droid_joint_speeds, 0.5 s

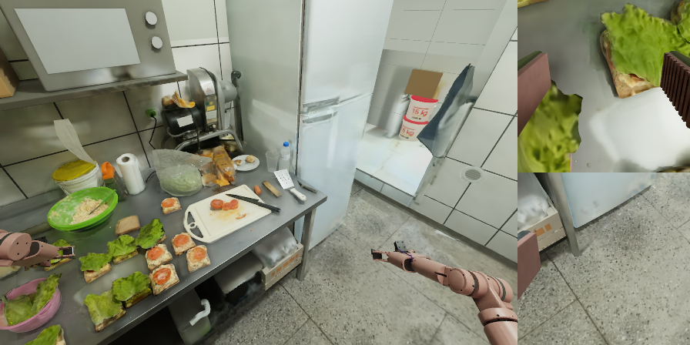R joints -103 83 115 -97 31 45 -16, 570 -463 84, 73 -1 -68, 1 -100 2, 81. L joints -86 -79 70 -109 -9 82 -25, 494 668 153, 45 21 -87, 42 -91 0, 62. Torso joints 298. Base. Camera 54 -1 818, 81 1 -58, 0 -100 -1

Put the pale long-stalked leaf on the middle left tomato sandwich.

[0.00, 0.00, 0.00, 0.00, 0.00, 0.00, 0.00, 0.00, 0.44, 0.00, -0.52, -0.11, -0.30, -0.15, 0.16, 0.25, 0.000, 0.000, 0.000, 0.000]
